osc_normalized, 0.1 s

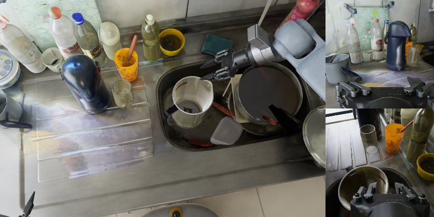R 580 -142 281, 12 70 -70, 97 -24 -7, 41. L 305 451 301, 90 -36 -24, -38 -92 -4, 103. Camera 195 53 1112, 32 -5 -95, -16 -99 0

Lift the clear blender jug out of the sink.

[0.004, 0.009, -0.001, 0.000, 0.000, 0.000, 0.23, 0.000, 0.000, 0.000, 0.000, 0.000, 0.000, -1.00]
